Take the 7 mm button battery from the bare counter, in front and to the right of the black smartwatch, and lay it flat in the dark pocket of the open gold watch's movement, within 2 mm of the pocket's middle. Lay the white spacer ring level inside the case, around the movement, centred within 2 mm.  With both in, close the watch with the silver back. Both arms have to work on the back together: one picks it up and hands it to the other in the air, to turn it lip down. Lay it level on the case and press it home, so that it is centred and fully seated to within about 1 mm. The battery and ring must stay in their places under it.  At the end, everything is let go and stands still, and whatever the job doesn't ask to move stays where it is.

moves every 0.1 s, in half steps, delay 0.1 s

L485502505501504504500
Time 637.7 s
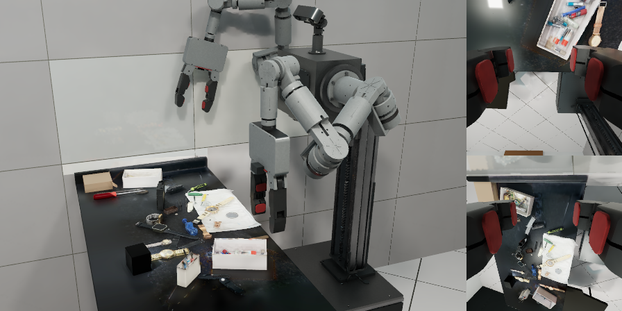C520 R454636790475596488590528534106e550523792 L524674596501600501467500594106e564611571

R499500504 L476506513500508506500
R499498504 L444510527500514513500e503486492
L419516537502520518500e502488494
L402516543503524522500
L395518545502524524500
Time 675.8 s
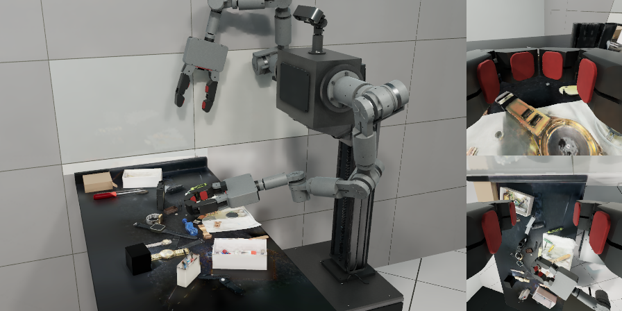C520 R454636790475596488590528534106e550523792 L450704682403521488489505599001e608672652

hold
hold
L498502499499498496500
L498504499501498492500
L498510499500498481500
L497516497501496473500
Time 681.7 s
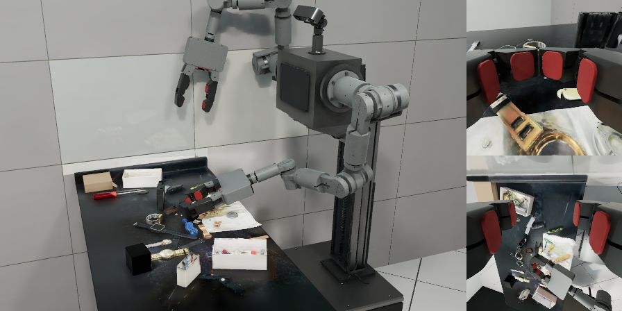C520 R454636790475596488590528534106e550523792 L446707683406529484486506599001e593671649

L512492508500518517500
L506498506501510509500e526506480
L501504503e530504511
L501504503
hold
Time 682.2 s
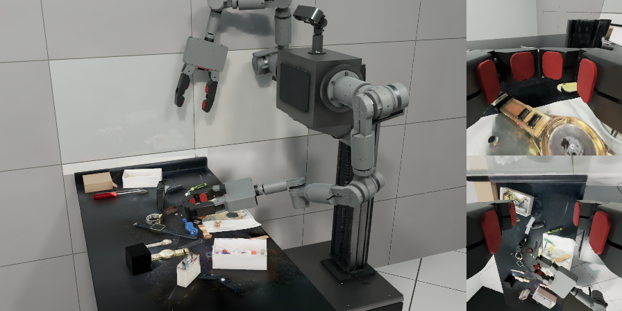C520 R454636790475596488590528534106e550523792 L448707684402520495496505600001e600674638

hold
hold
L499502502500500500531
L501504504500500500531
L499508504499500502528
L499514502e521500524
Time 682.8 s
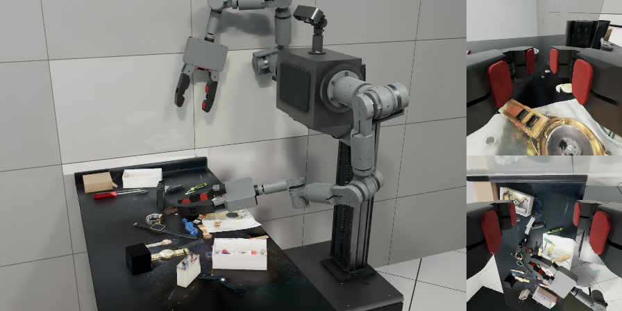C520 R454636790475596488590528534106e550523792 L448707685402520495496504600036e601674639

L499516502e528500529
L502516501500500500506
L501516503500500500516
L499514502500500500509
L500512500e510500512
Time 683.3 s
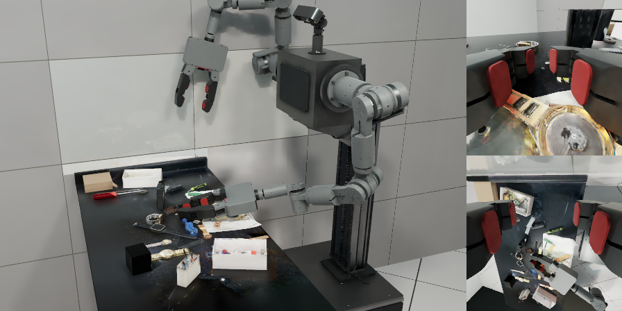C520 R454636790475596488590528534106e550523792 L448712684402519495496505600032e603674643

L500512500500500500505e514500514
L502512501501500498515
L500510500
L499506502500500500505
L500504500500500500510
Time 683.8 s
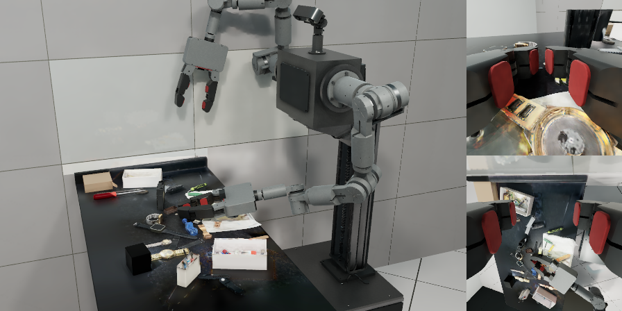C520 R454636790475596488590528534106e550523792 L448712685402518495496505600027e604673645

hold
L502504501500500500505
hold
hold
hold
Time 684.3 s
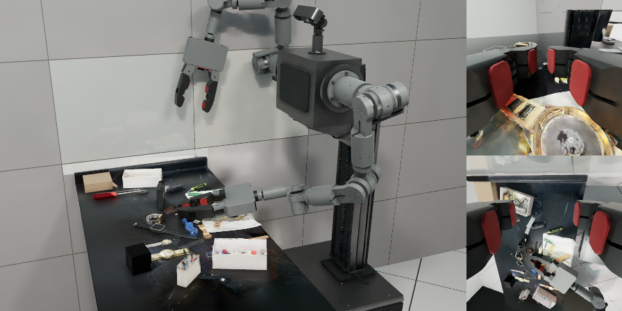C520 R454636790475596488590528534106e550523792 L448712685402518495496505600029e603673645

L501504498501500498506
hold
hold
hold
hold
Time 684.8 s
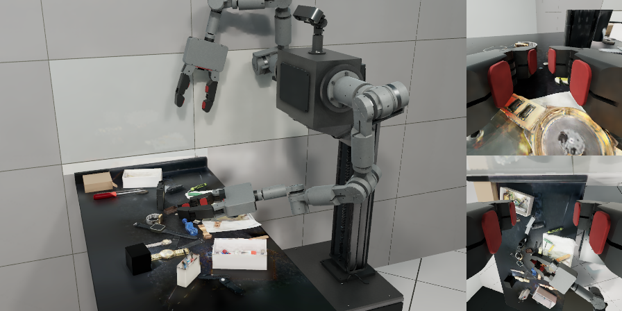C520 R454636790475596488590528534106e550523792 L448712685402518495496505600031e604673645

hold
hold
hold
L498500499500500500496
L497500497
L498504499499500502507
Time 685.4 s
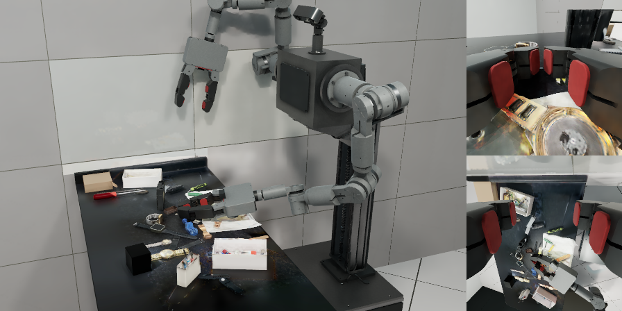C520 R454636790475596488590528534106e550523792 L448712685402518495496505600022e603673645

L498506499
L498504499
L500506500
L500506500
L500504500e509500505
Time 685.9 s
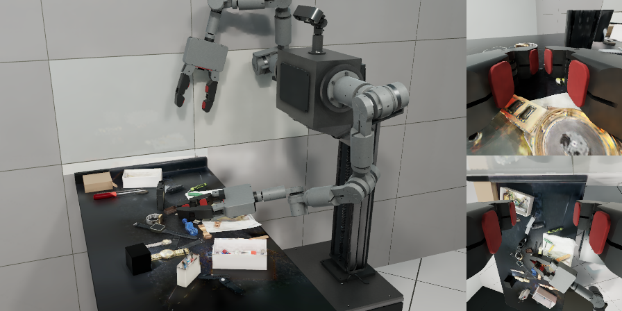C520 R454636790475596488590528534106e550523792 L447712685402516495496505600025e602673644

L502504501e511500506
L502504501
L501504498
L500504500
L502504501
L503504499
hold
L502504501
L504504501
L503504499500500500478
L501506498500500500478
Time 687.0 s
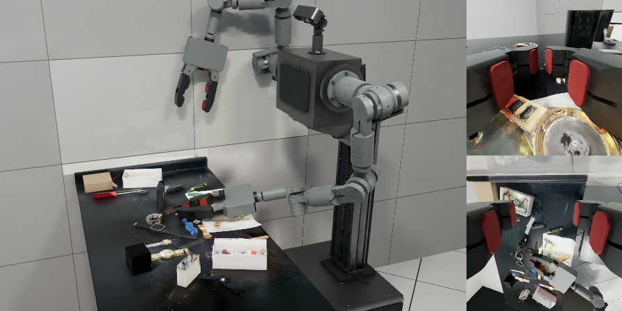C520 R454636790475596488590528534106e550523792 L447712685401516495496505600014e603673645

L500504500
L500500500
L501492498
L502484501
L502478501
